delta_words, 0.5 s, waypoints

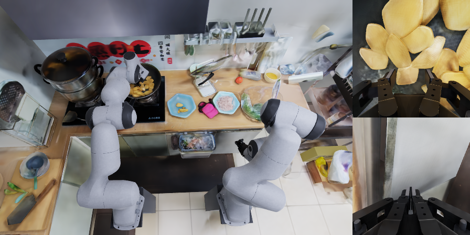R 417 1262 451, -19 71 68, 19 70 -68, 2. L -287 1095 884, 0 98 20, -51 17 -84, 50. Camera 1531, -2 88 47, 100 2 0

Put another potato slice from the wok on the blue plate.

R right 0 close 2 L right 1 down 1 away 5 tipaway 1
